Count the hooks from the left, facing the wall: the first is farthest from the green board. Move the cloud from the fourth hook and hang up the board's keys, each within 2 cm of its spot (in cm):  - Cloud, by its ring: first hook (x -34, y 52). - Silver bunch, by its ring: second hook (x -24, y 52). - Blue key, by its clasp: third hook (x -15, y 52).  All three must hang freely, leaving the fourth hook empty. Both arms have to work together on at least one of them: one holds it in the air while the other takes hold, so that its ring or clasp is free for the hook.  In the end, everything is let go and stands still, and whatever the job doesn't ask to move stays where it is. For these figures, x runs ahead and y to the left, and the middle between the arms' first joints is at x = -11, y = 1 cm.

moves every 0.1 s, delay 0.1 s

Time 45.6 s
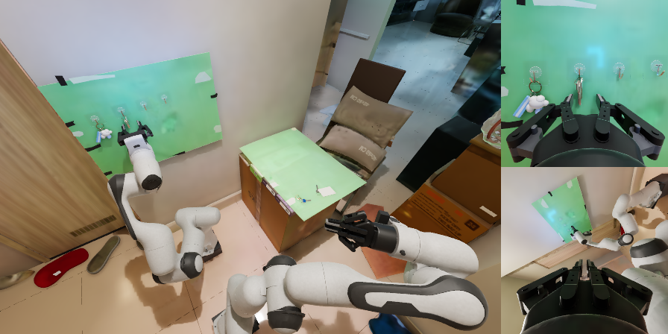C546 R558636323405506531491589455010e527687291 L368627439450483585586500550053e421732322

hold
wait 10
L508502486
L517505471
L539508465497500497500
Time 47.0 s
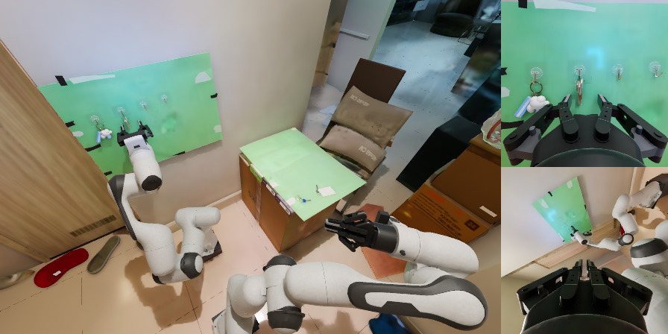C546 R558636323405506531491589455010e527687291 L368627437451482585586500550056e422733322

L557513464493500495500
L574514478488500493500e531516496
L583513492485499491500e536499502
L584512502483498490500
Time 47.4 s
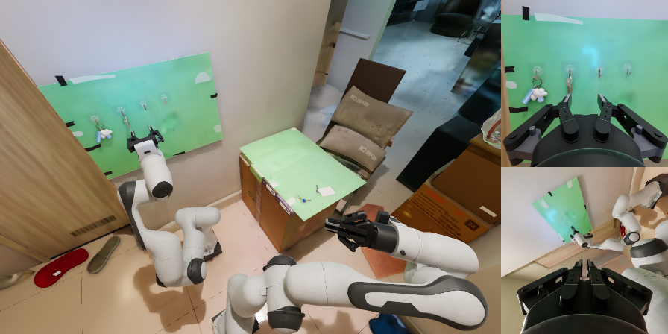C546 R558636323405506531491589455010e527687291 L386629429452489587587498548056e425739320

L583511507482497489500
L581514504481497487500
L579516501480497486500
L579519496479497486500
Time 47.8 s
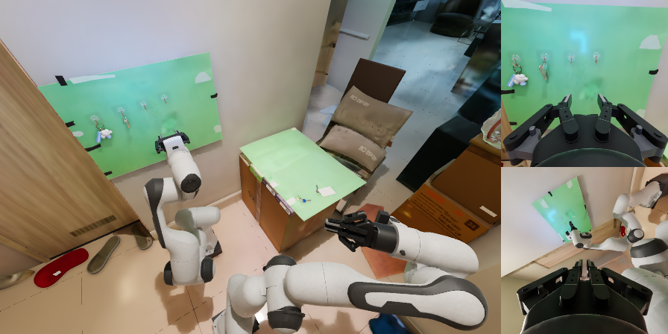C546 R558636323405506531490589455010e527687291 L416635429451511587587498549056e435736322

L580521492479497485500
L581522491479497485500
L583523490478498485500
L584522491478498485500
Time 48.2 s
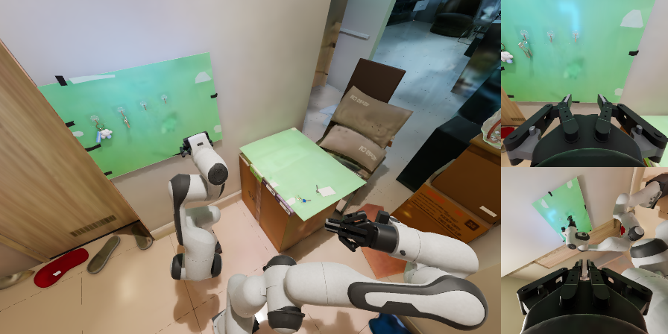C546 R558636323405506531490589455010e527687291 L437643425453531583586497551056e443730325

L584522491478498485500
L585521492478498485500
L586521492478498486500
L585523491478498486500
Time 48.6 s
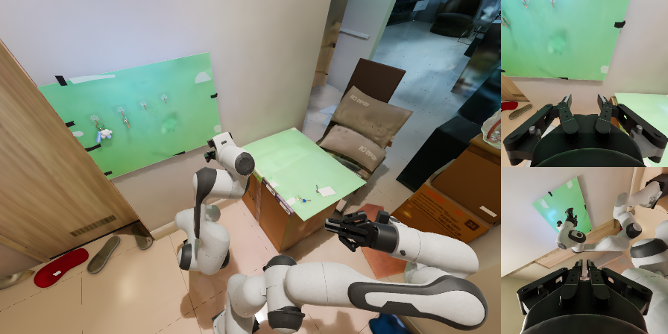C546 R558636323405506531490589455010e527687291 L463652421458553574585495552056e451721332

L585524491477498486500
L583529490477498485500
L581532490477498486500
L578535490477498486500
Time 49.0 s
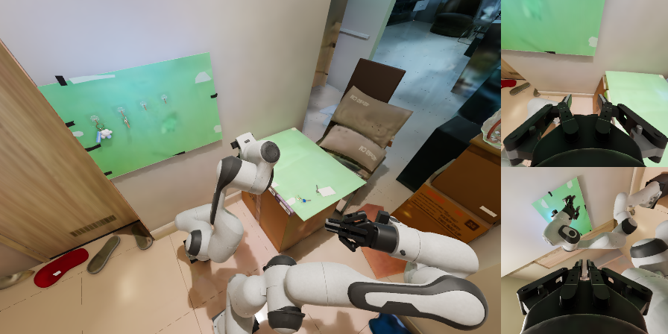C546 R558636323405506531490589455010e527687291 L491664417467574558584494555056e460711343

L577537489477498486500
L576538488477498487500
L576538487477498487500
L575538487477498488500
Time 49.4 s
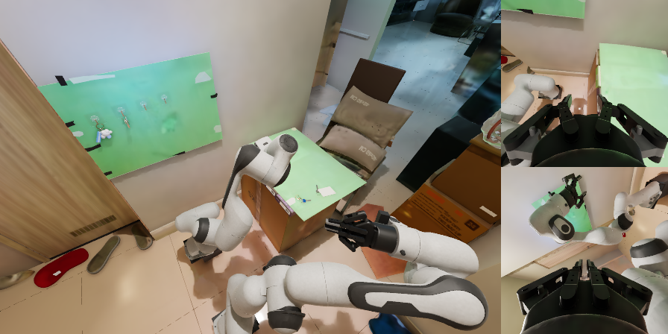C546 R558636323405506531490589455010e527687291 L512677414476587544582494556056e465706351

L574539486477498488500
L573539486476498488500
L572539485476498488500
L568535487478498489500
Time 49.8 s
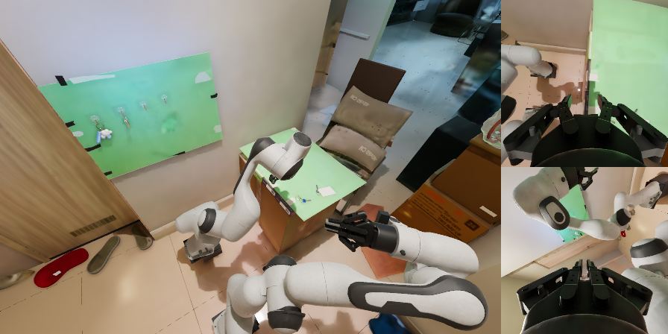C546 R558636323405506531490589455010e527687291 L539693409489597521581497559056e470704359

L565532489480498489500
L551523492484498491500
L538515494487499493500
L521505496491499495500
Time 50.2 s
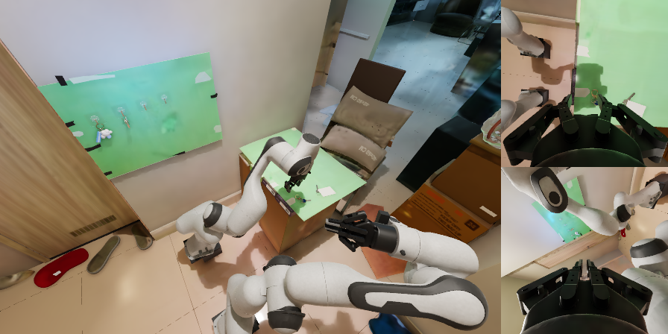C546 R558636323405506531490589455010e527687291 L556703406497600506580499560056e473704363

L510499498494500496500
L504495499495500497500
L503495499496500498500
L503496499496500498500
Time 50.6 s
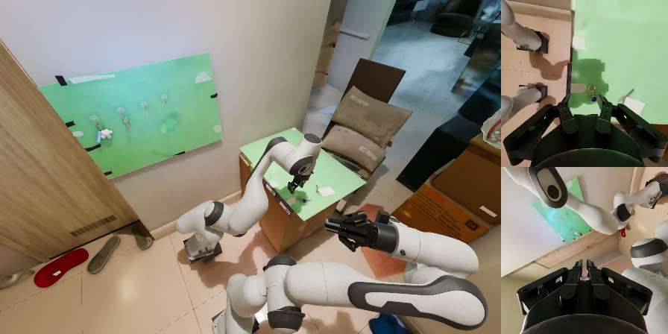C546 R558636323405506531490589455010e527687291 L558704406499600504579499561056e474704364

L503496499496500498500
L502497499497500499500
L501498500
hold
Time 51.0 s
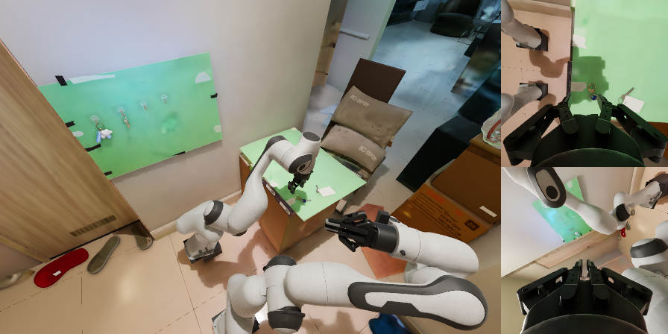C546 R558636323405506531490589455010e527687291 L558703406500600500579500561056e473703365

hold
hold
hold
hold
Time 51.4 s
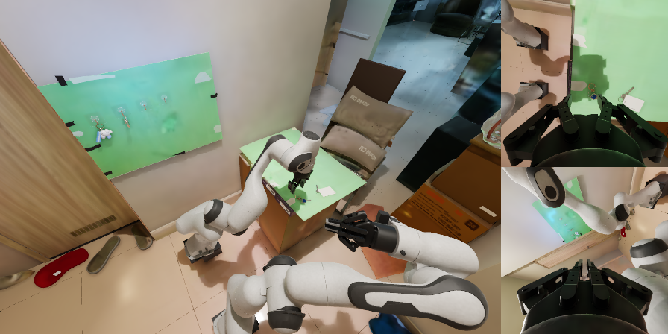C546 R558636323405506531490589455010e527687291 L558703406500600500579500561056e473702366

hold
hold
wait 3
L502507501500503500494
L504513503500505500494
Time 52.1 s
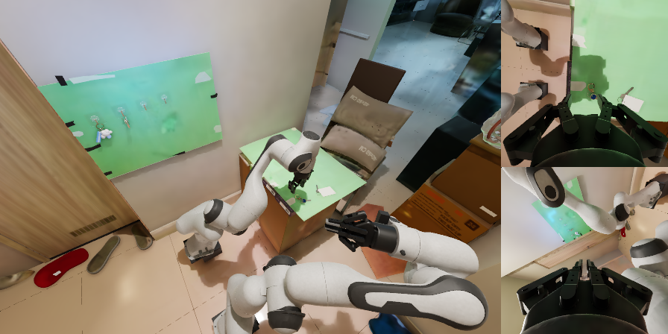C546 R558636323405506531490589455010e527687291 L559703406500600500579500561055e473702366

L507522505500509500500
L510530509500512500500
L511536511501514500500
L510539511501514499500
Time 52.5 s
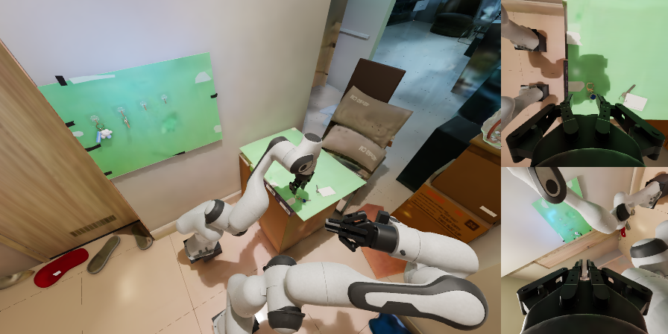C546 R558636323405506531490589455010e527687291 L561707406500600499583501555050e474703365

L507534510501512499500
L504528507501510499500
L500518503501508499500
L498511501501505498500
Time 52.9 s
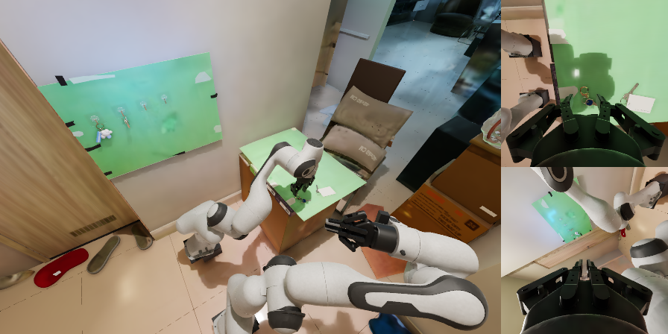C546 R558636323405506531490589455010e527687291 L564716409499600500589501546050e476706363

L497507500500504498500
L497505500500503498500
L497505501501503498500
L497504501501503498500
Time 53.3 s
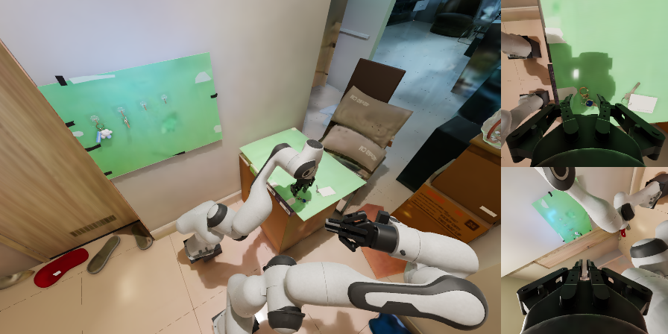C546 R558636323405506532490589455010e527687291 L565716409499600499589501545050e476707362

L496504501
L496503502
L497502502
L498502503
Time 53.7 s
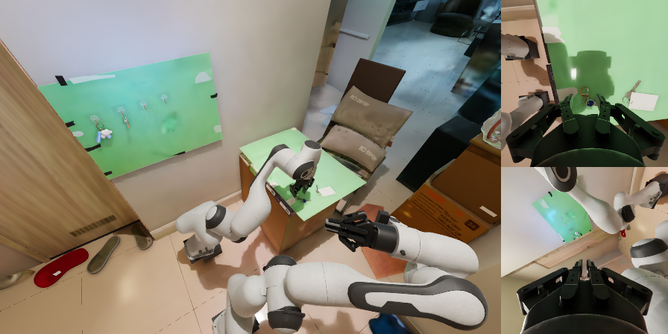C546 R558636323405506532490589455010e527687291 L564717409501600499590499543050e475707360

L499501502
hold
hold
hold
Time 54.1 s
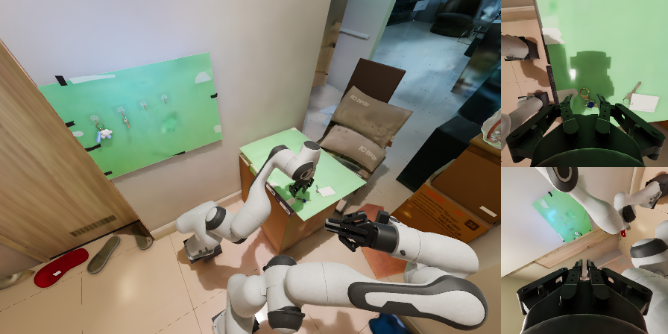C546 R558636323405506532490589455010e527687291 L564718409501600500590499543050e475708359

hold
hold
L500503501500499501484
L500507500500498501484
L500513500500496501488
